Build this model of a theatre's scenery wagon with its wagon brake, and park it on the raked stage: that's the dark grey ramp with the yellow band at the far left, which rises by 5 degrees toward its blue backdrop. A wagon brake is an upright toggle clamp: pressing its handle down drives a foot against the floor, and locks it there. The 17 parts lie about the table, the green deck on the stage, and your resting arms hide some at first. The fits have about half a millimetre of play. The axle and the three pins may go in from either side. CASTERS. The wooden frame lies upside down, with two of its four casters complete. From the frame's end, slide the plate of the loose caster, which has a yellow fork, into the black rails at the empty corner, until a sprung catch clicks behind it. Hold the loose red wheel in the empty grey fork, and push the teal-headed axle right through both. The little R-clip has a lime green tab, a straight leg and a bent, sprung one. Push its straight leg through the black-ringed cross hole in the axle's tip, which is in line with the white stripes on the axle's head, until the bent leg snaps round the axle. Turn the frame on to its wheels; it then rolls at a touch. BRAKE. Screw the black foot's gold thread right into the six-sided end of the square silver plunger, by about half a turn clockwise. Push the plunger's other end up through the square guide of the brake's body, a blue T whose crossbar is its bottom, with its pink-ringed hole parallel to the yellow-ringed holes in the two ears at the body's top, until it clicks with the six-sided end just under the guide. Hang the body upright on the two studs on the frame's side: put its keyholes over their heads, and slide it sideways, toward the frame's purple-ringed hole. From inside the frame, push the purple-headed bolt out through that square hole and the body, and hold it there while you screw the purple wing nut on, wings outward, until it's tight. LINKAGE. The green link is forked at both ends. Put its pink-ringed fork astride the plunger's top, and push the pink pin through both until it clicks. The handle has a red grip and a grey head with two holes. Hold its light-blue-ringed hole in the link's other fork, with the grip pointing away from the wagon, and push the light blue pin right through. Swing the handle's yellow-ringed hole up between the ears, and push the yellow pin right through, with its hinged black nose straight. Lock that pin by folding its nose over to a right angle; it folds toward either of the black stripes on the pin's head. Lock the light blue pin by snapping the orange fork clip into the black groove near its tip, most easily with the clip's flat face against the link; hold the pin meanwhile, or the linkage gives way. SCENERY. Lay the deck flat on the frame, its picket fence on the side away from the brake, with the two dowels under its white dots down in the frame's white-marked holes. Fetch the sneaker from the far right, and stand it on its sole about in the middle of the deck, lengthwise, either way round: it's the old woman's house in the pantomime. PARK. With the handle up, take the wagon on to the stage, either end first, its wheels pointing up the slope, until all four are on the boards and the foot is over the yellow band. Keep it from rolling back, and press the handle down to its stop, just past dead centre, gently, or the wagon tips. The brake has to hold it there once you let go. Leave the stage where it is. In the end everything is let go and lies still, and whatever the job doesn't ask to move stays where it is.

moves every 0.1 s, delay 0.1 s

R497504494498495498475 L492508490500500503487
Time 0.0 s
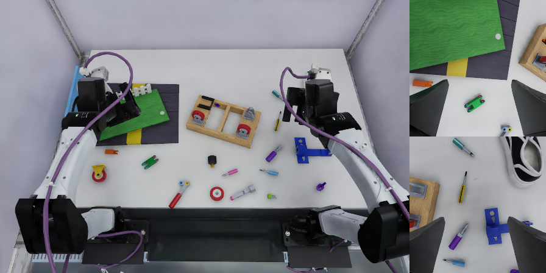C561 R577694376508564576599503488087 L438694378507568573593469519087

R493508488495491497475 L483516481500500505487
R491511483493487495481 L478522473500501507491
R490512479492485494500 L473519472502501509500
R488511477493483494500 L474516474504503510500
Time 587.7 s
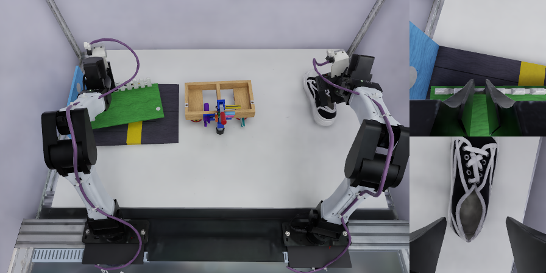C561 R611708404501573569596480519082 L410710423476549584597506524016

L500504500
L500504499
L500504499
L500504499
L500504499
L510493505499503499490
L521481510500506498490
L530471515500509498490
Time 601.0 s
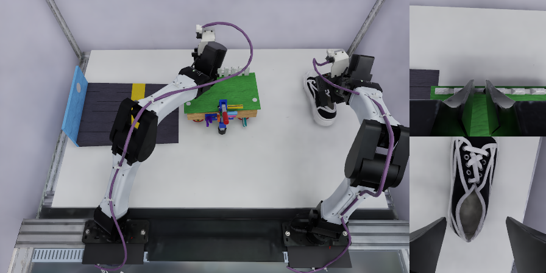C561 R612708404501573569596480519082 L500700432494545589600499507016

L496506499
L496505499
L496502499
L497501499
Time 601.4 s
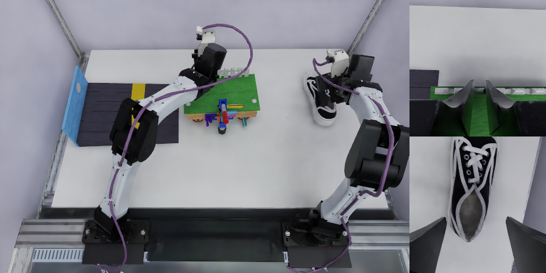C561 R612708404501573569596480519082 L501701432494544589600500507016

L498501498
L498501498
L499501498
L499501498
L499501498
L499501498
L499501498
L499501498
L499501498
L499501498
L499501498
L499501498
L499501498
L499501498
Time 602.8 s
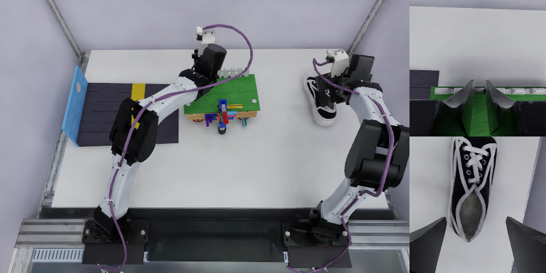C561 R612708404501573569596480519082 L500701432494544590600500506016

L500502498
L500502499
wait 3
R500511500504501501500 L500501499499500500514
R500523499509503501500
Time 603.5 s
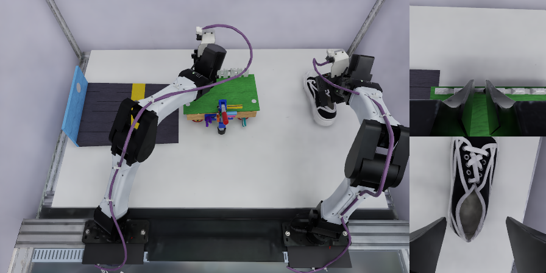C561 R612708405501573569596480519082 L500701432494544589600500507016

R500529501509503502500
R501523505509503502500 L501502500500500500496
R503507517511503500500 L501502501
R504507520510502500500 L501502501
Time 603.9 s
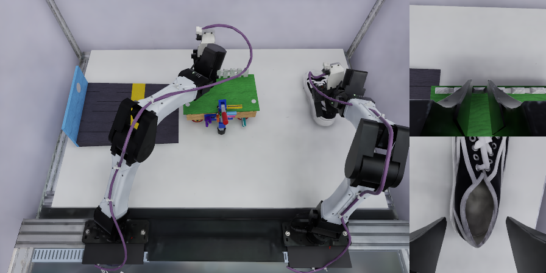C561 R611718402502571571597481517082 L500701431494545589600500506020

R502517515505501501500 L501501500
R500522512 L501500498
R499520510 L501498494
R499518509 L500496491
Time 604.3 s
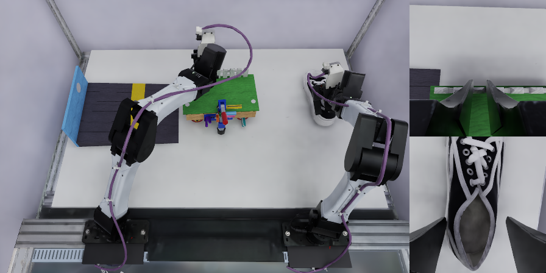C561 R612723407502568574597480515082 L500701431494545589600500506019

R498512507 L499494488
R498508504 L501492487
R497508502501501501462 L503482482
R497508500500500501462 L504471479
